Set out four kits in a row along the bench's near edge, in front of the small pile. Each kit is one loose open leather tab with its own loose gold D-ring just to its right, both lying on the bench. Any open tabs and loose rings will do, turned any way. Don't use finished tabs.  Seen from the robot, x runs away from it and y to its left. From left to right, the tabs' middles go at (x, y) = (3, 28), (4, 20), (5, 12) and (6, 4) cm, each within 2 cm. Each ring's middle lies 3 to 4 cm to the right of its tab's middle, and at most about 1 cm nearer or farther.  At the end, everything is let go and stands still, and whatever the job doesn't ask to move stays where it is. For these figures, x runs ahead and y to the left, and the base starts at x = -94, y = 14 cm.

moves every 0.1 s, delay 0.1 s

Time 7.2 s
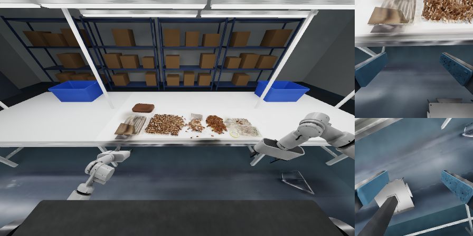C539 R629650330506598518594500466094e672574267 L394679362498569573600503501094e387643239 E500539

B518508506
B518508506
B518508506
B518508506
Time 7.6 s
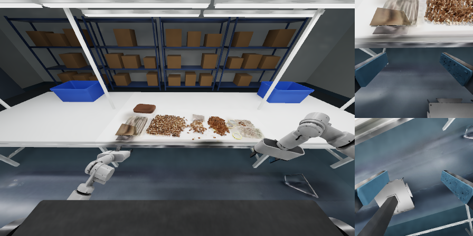C539 R629650332506598518594500466094e672573270 L394678364497569573600503501094e388643241 E500539

B518508506
B518508506
B517508506
B517508507
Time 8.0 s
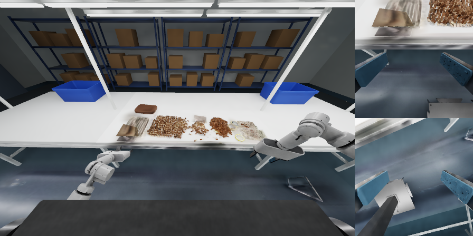C539 R631649332506598518594500466094e673573269 L396678365498569573600503500094e388642242 E500539

B517508506
B518508506
B518508506
B518508506
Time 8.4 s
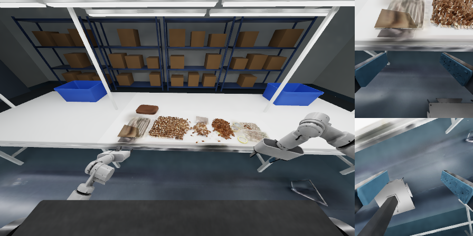C540 R630651331506598519594500466094e673574268 L395679362497569573600503501094e389644238 E500539

B518508506
B518508506
B518508506
B518508506
